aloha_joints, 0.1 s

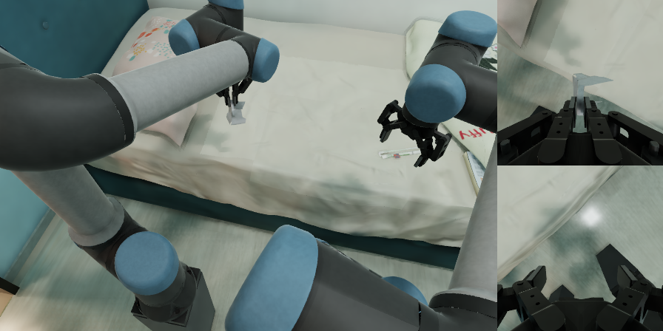R joints -204 -117 117 -89 -91 18, 323 -250 312, -2 -1 -100, -68 -74 2, 85. L joints -204 -91 107 -106 -90 -50, 481 180 255, 0 0 -100, 43 -90 0, 9. Camera -194 1 864, 59 11 -80, 19 -98 0
[-3.558, -1.592, 1.866, -1.842, -1.568, -0.865, 0.11, -3.561, -2.044, 2.043, -1.557, -1.585, 0.323, 1.00]

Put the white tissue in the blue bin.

[-3.492, -1.739, 1.885, -1.718, -1.573, -0.735, 0.00, -3.561, -2.044, 2.043, -1.557, -1.585, 0.323, 1.00]
